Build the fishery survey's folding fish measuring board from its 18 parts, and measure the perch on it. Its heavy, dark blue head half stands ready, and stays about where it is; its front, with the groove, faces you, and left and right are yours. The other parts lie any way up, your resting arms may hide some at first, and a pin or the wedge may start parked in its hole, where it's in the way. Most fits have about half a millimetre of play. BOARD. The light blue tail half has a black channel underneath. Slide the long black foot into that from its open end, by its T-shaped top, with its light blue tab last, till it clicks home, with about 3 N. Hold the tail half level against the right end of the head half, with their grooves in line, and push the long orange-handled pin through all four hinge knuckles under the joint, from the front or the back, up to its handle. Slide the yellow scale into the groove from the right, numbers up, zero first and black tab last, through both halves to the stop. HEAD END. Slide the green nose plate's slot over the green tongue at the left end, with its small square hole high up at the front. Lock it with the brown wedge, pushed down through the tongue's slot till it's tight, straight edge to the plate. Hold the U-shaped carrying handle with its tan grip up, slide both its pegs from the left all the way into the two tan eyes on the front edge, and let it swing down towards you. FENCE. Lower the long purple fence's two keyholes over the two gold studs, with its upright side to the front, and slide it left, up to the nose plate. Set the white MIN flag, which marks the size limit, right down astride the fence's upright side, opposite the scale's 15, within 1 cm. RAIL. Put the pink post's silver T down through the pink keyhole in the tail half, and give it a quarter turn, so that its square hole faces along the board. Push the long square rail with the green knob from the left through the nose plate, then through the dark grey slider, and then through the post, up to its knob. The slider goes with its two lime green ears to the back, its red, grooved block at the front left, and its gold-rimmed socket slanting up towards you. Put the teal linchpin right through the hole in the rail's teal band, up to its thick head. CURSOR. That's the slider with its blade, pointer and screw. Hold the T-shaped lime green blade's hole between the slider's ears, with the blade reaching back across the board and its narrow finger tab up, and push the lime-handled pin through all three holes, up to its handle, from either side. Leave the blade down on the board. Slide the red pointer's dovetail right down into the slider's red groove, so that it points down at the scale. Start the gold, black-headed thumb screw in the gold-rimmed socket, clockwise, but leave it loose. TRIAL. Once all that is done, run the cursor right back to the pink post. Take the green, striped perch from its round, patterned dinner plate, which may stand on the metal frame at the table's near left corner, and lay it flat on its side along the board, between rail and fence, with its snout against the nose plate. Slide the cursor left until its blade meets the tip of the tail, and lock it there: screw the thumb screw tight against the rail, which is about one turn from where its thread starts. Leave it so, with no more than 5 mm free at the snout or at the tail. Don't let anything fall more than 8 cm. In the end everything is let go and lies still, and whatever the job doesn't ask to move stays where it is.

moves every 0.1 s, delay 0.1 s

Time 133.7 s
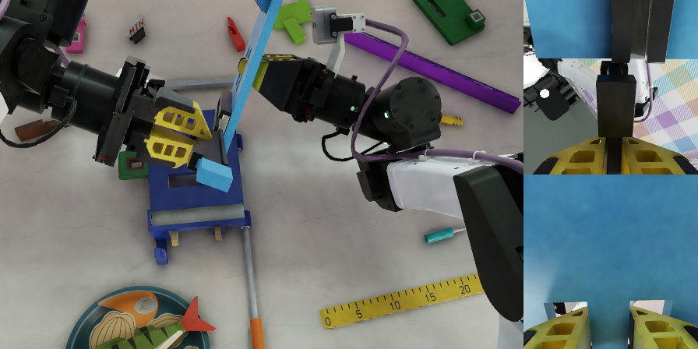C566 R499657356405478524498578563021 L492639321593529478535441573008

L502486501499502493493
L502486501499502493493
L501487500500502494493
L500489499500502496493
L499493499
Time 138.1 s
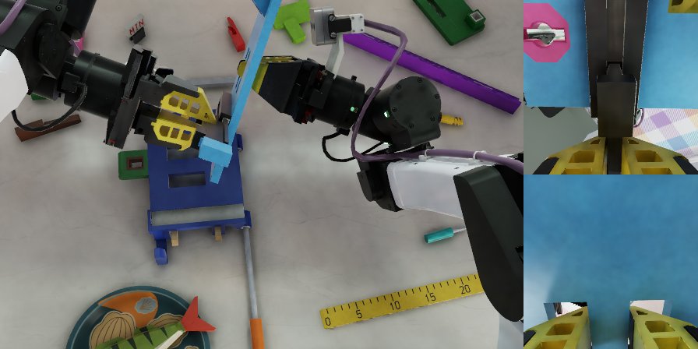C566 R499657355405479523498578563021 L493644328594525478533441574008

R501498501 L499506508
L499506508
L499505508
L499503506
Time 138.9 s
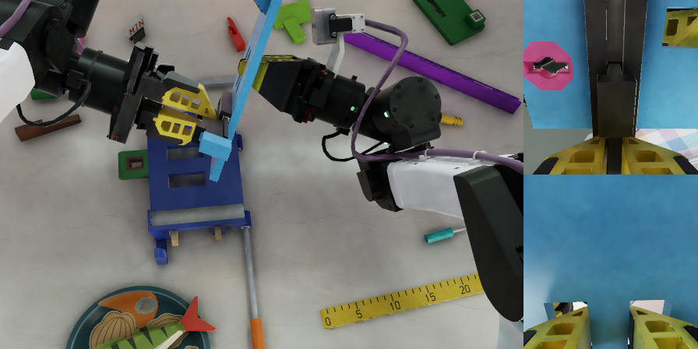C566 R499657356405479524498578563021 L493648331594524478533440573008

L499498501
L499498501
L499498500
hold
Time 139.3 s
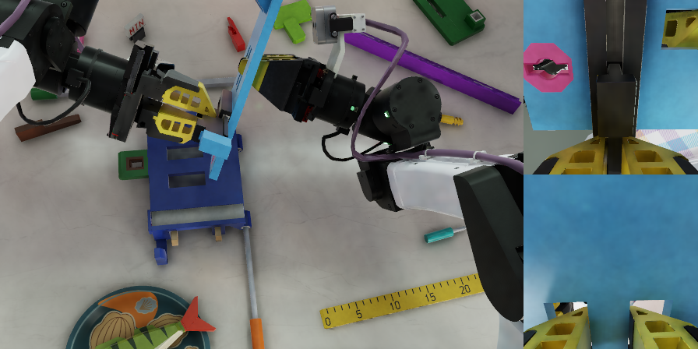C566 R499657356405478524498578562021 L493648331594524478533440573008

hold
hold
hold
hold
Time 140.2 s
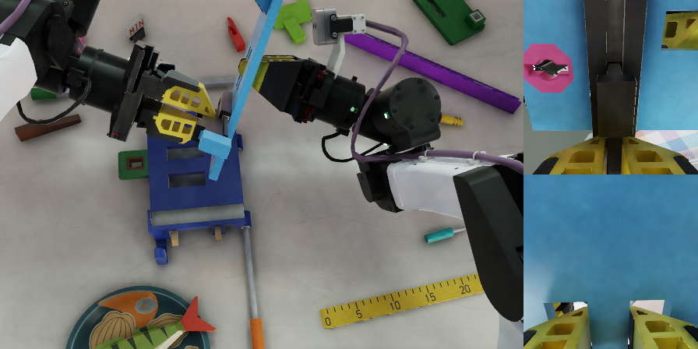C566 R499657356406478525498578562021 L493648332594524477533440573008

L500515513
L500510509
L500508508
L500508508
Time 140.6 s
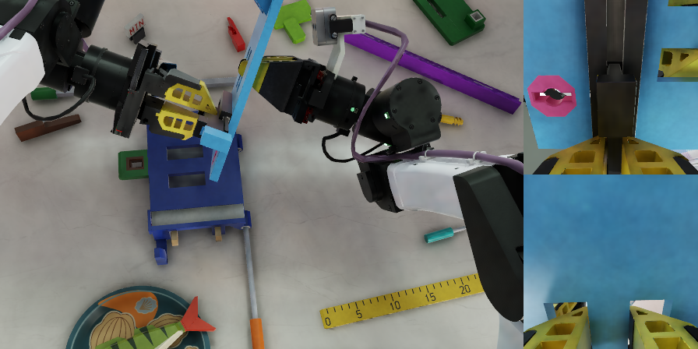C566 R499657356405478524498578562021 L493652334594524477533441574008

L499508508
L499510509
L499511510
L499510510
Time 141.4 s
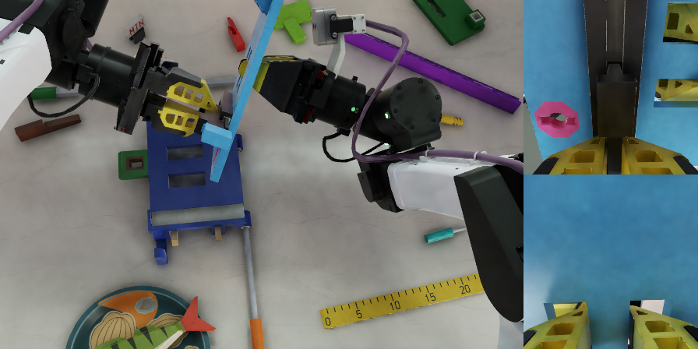C566 R499657355405478524498578562021 L493655337594524477533440573008

L499502503
L499502503
L499502503
L499502503
L499502503
L500501502
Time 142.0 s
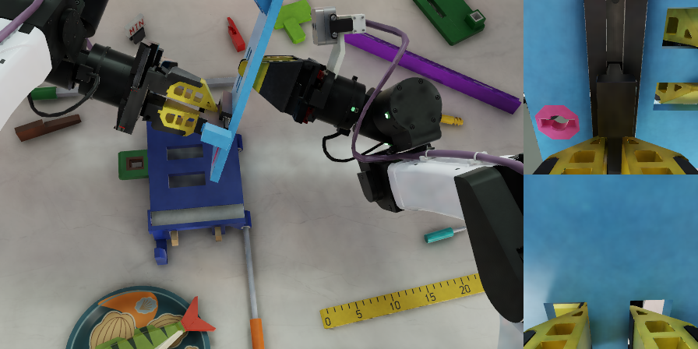C566 R499657355405478524498578562021 L493656338594525477533440573008

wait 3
L499503503
L499506506
L498509509
L498510509
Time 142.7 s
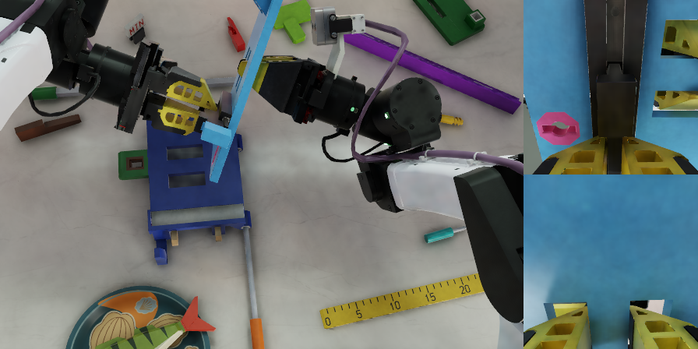C566 R499657355405478524498578562021 L493657339594524478533440573008

L499510509
L499508507
L499508506
L499508506
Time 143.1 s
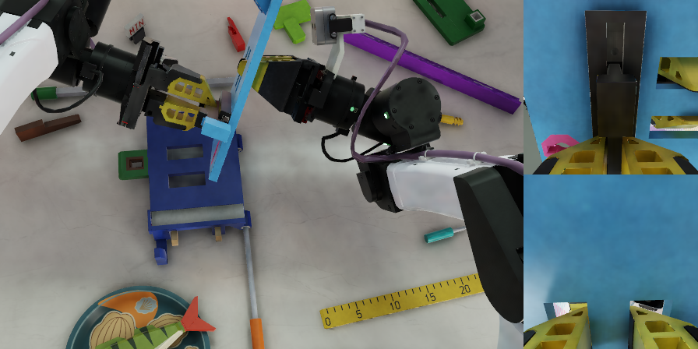C566 R499657355405478524498578562021 L492661342595524478532440573008

L499506504
L499506503
L498506503
L499505503
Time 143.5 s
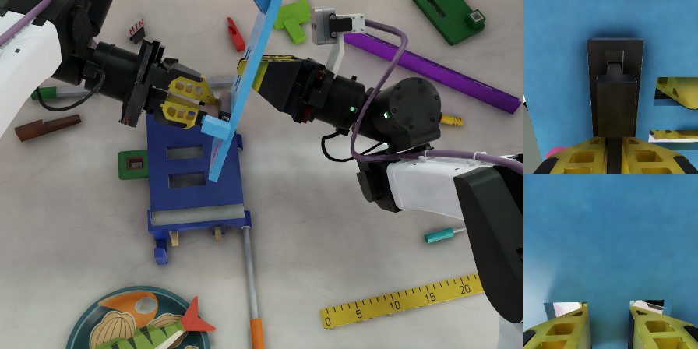C566 R499657355405478524498578562021 L492663344595524478532440573008

L499506504
L498506503
L498508504
L498508504
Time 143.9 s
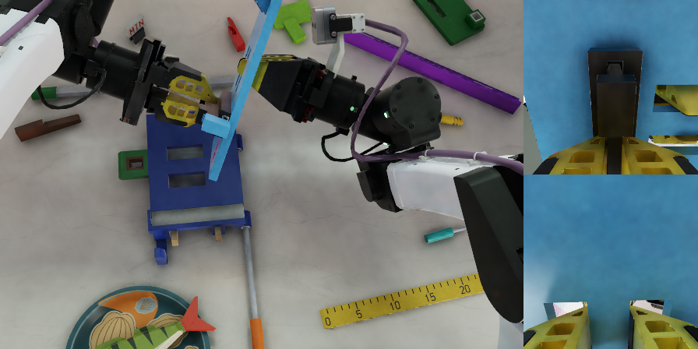C566 R499657356405478524498578562021 L492664345595524478532440573008

L498507503
L498506502
L498506502
L498506502
L498506502
L498506502
L498506502
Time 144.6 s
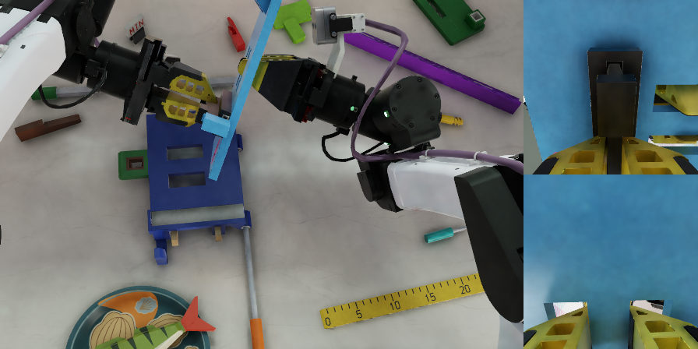C566 R499657356405479525499578562021 L492664345595523477532440573008

L498506502
L498505502
L498505502
L498505502
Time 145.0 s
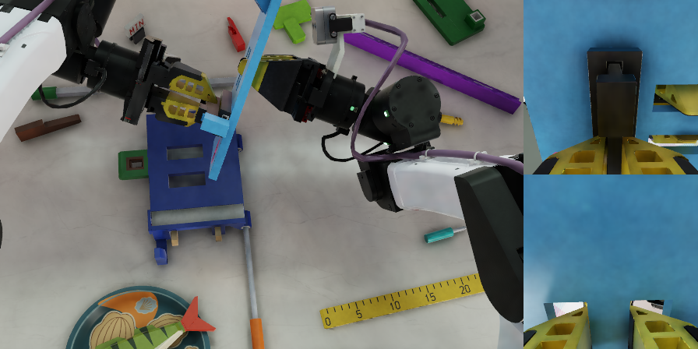C566 R499657356405479525499578562021 L492664345595523477532440573008

L498505501
L498505501
L498505501
L498505501
L498505502
L498505502
L498507503
L497509505
L497509505
L497509504
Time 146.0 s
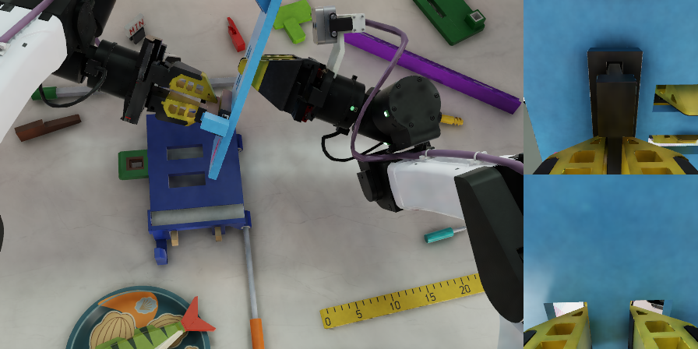C566 R499657356406479525499578562021 L492664345595523477532440573008

L497510504
L497510504
L497509504
L497509504
L497510504
L497510504
L497510504
L497510504
L497510504
L497510504
L497510504
L497510504
L500506502
L502502500
L502503500501500502514
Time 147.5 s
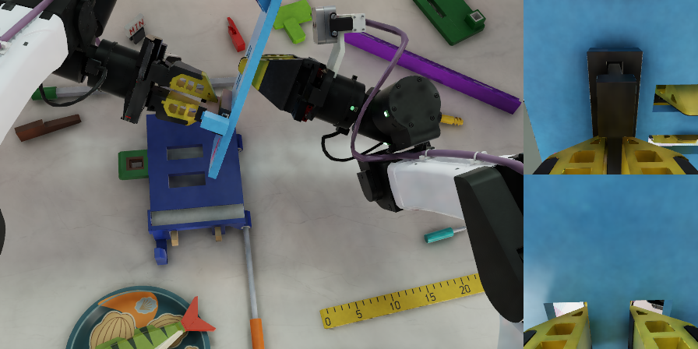C566 R499657356406479525499579561021 L492664345595522477532440573008

L502503500501500502513
L502503500501500502511
R500500503502503500490 L506500496
R499501503502503500490 L510499493
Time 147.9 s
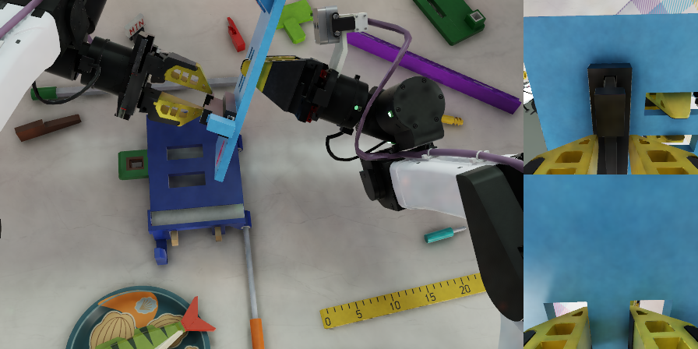C566 R500657355405479523497579561021 L490665347595524479531440574020

R499501503502503500490 L510499493
R499501503502503500490 L509490493
R499501503 L507481494
R499501503 L506465494
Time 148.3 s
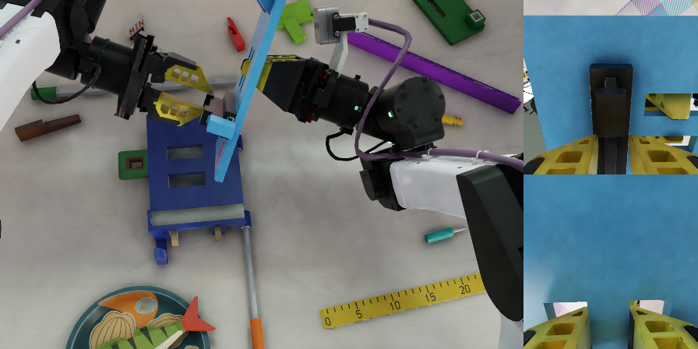C566 R500656355405478523497578563021 L490665348595524479532440574020

R498503503 L506452493
R498506503496501499490 L506458490496502498500
R499509506495501498490 L506472485492502498500
R502510508494502498490 L505486484490502498500
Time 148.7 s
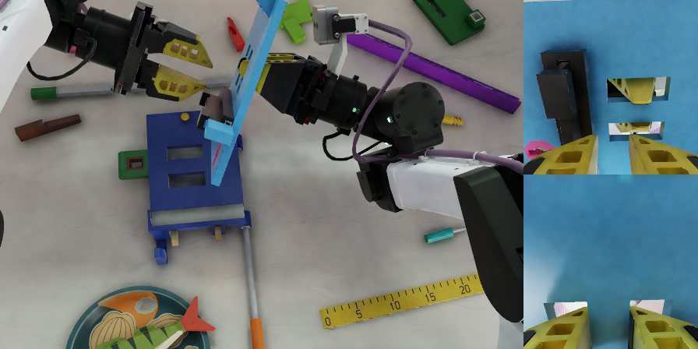C566 R499654354406475521495574567021 L490656350594528482533435568020

R502511509493502498490 L505491485490502498500
R502511509493502498490 L506489486492502497500
R502511508493502498490 L506488487493502497500
R501510507494502498490 L506488488494502497500
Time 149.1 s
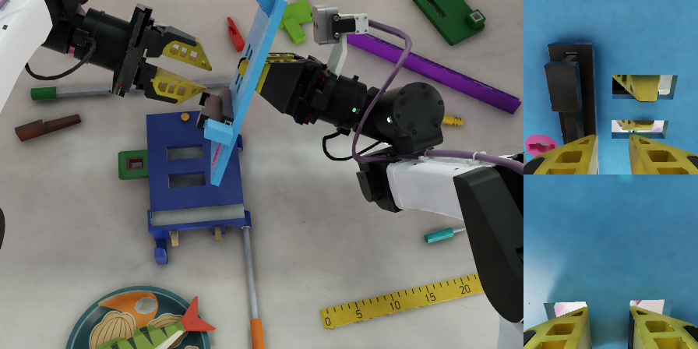C566 R499654354406475522496575566021 L490656349594529480534438571020

R500509506495501498490 L505488490496501496500
R500507503496500498490 L504488494498501496500
R500504502 L501490497499500497500
L500492498
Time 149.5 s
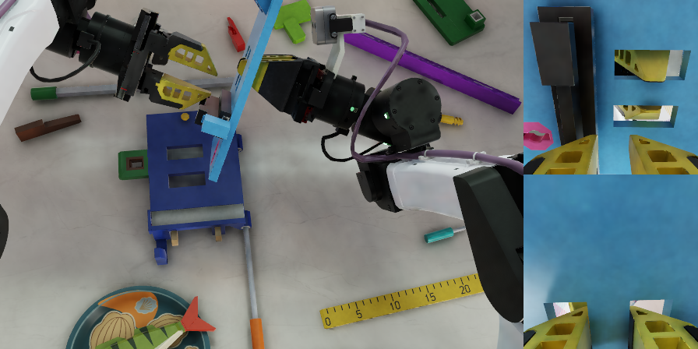C566 R499657355405478524498578563021 L492655347594526478534441573020

L500494499
R500498499 L499495500
R500498499 L499496499
R500498499 L499496500
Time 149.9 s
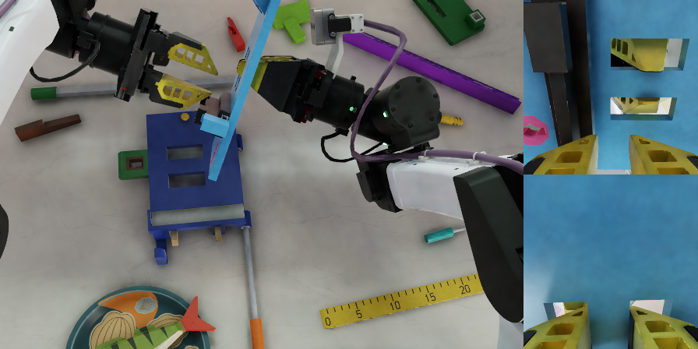C566 R498657356405479524498579561021 L492654346594525478533441574020

R500498499 L499496500
R500498499 L499496500
R500498499 L499496499
R500498499 L499496500
R500498499 L499496500
R500498499 L499497500
R500498499 L499497499
R500498499 L500497499
L500498500
hold
L500503501
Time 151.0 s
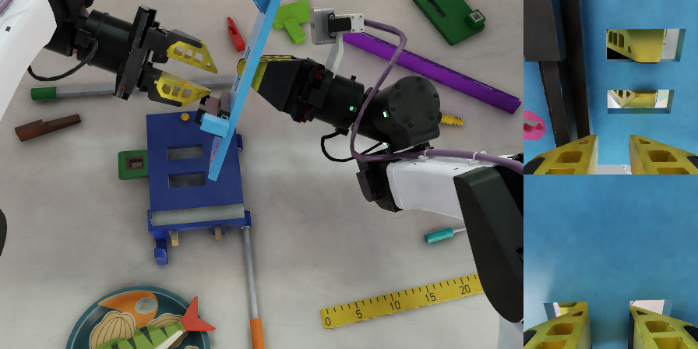C566 R498657356405479524498579562021 L492652346594525478533440573020

L500503501
L500503501
L497492503506500499500
L494480504513499497500
L494469503520500496500
L497464500526502496500
L500462498531503497500
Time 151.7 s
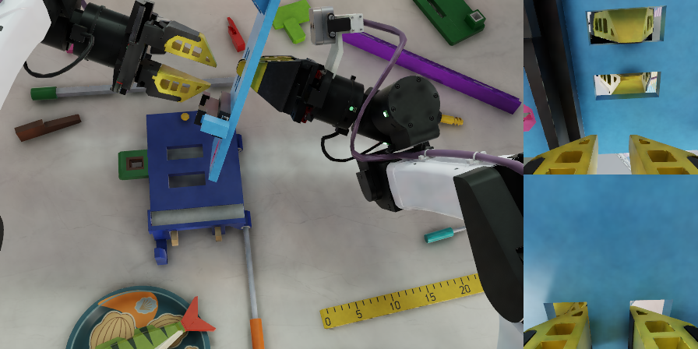C566 R498657355405479524498579562021 L492647346595524480532434568020

L502465494531504499500
L505471491531504502500
L508475490531504504500
L513479486530505506500
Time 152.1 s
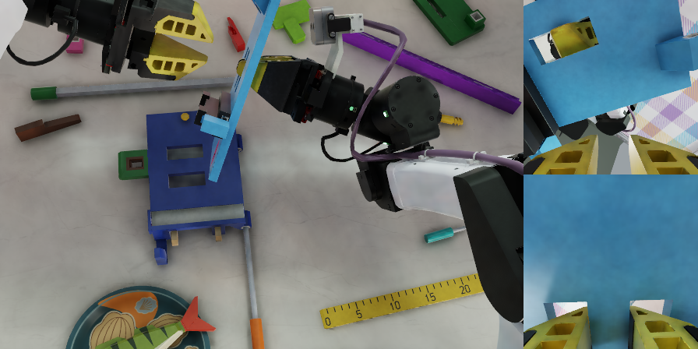C566 R498657355405479524498579562021 L492635345595527484531417546020

L517481484530506507500
L518484483531505509500
L518487483530504511500
L519490482530504512500
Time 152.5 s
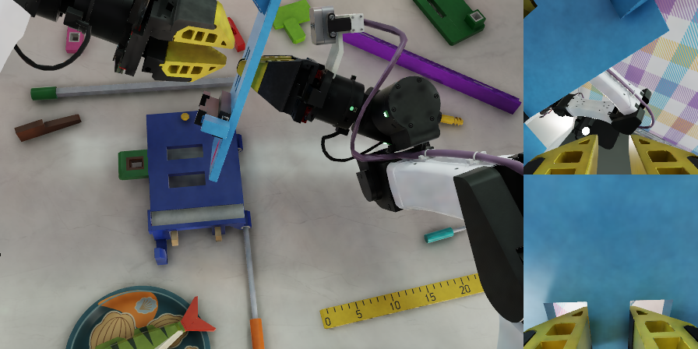C566 R498657355405479524498578562021 L497627338592536486539410522020

L521490484531503512500
L522495484530502513500
L523497485531500514500
L524498487531498514500
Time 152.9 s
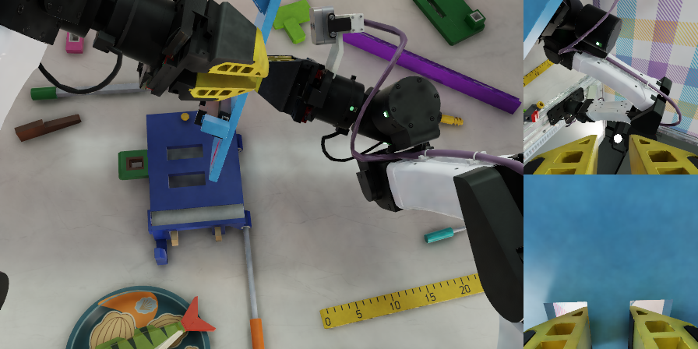C566 R498657355405479524498578562021 L505623328587549491549413499020

L526500490531496515500
L527506495529494517500
L528511499528492518500
L528517503527488519500
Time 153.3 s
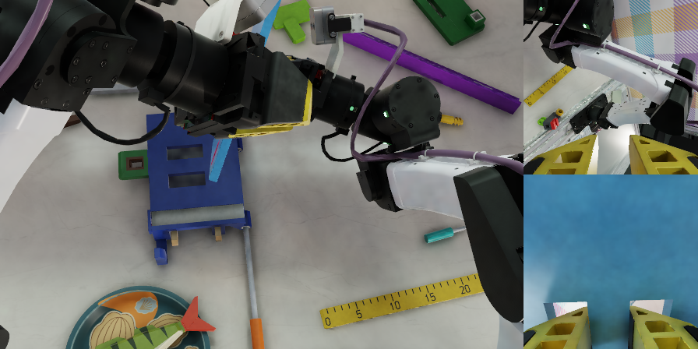C566 R498657355405479524498578562021 L513622317578562501561424477020

L526520505526485519500
L524526508524481518500
L521531512523479517500
L514521518519481511500
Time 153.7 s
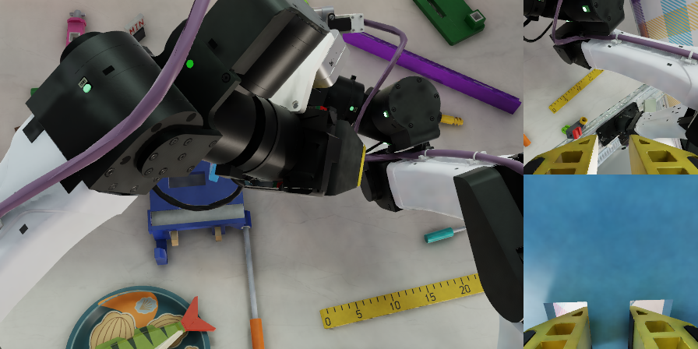C566 R498657355405479524498578562021 L522631309562577515577444469020

L511521523518481508500
L510524523518481507500
L510529519516482508500
L511531514515483507500
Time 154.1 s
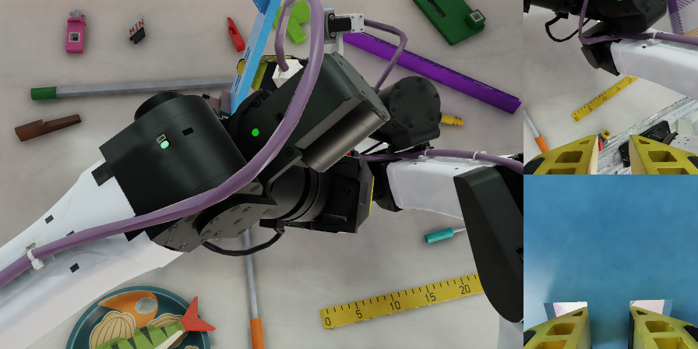C566 R498657355405479524498578562021 L524642309547583530588460473020

L508532516515483506500
L504537518514483507500
L504521518513486503500
L502519518513487502500
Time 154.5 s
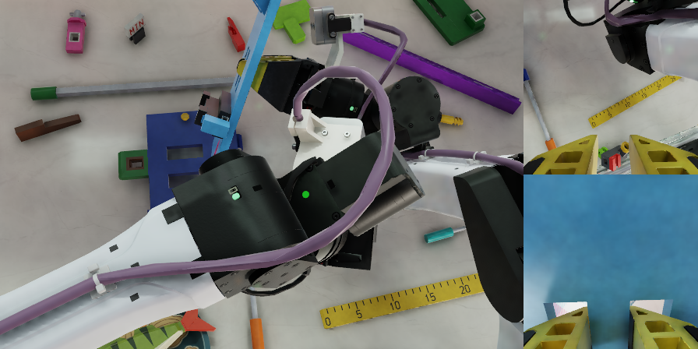C566 R498657355405479524498578562021 L524655307533586538594473480020

L499525517512487503500
L495536514511487505500
L498525513510490503500
L496522514511490502500
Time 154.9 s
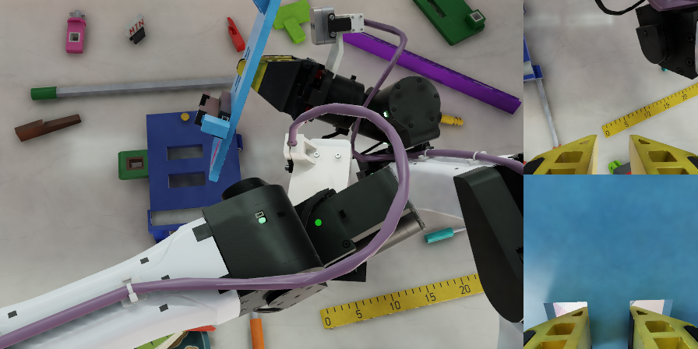C566 R498657355405479524498578562021 L522666308523587543597481488020

L494523514511490502500
L489533513510489505500
L493524512510491504500
L491522513510491503500
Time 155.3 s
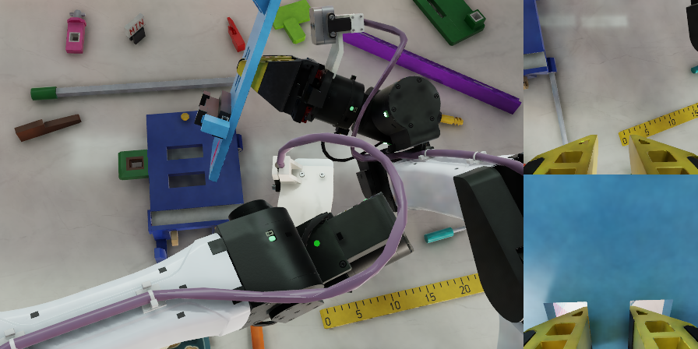C566 R498657355405479524498578562021 L518676308515588545599487494020

L487527514510490504500
L480536513509490506500
L485525513509491504500
L484522514509491504500
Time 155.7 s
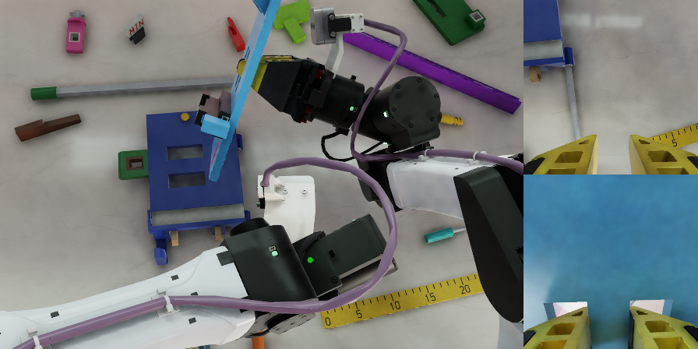C566 R498657355405479524498578562021 L512686307506588546600493500020

L482523515510491504500
L480524514509491505500
L479524512508492505500
L480521513509492504500
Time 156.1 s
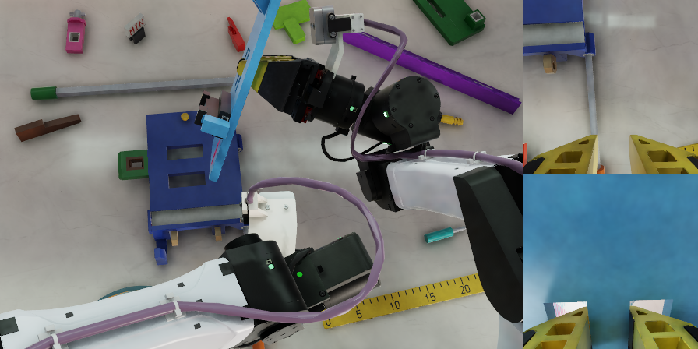C566 R498657355405479524498578562021 L507694306500589546600498505020

R497490503501501500490 L484515513509493503500
R493480506 L489507515509494502500
R489474518503505496490 L495499516509495501500
R486472528503509492490 L495499516509496501500
